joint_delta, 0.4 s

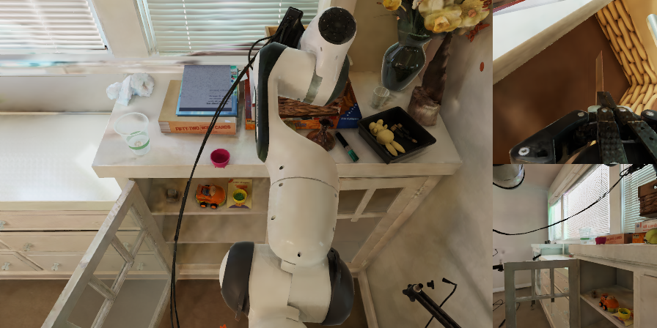R joints -29 40 7 -42 5 126 105, 815 -356 602, 68 -15 -72, 51 -61 61, 1. Camera 96 -23 1143, 59 -14 -79, -23 -97 0

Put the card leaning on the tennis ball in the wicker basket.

R512528500515499526515499
